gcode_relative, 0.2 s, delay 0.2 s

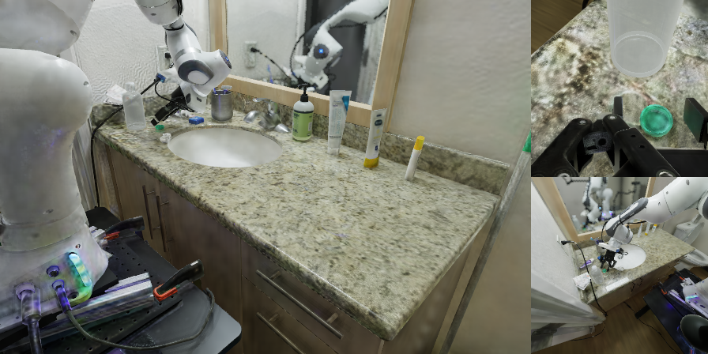R 490 484 34, -40 66 -64, 87 50 -3, 58. Camera -88 -580 388, 66 61 -45, 68 -73 2

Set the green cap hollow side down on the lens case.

G91 G1 X0.1 Y-0.2 Z-5.4 A0.0 B-0.2 C0.0 S57.9
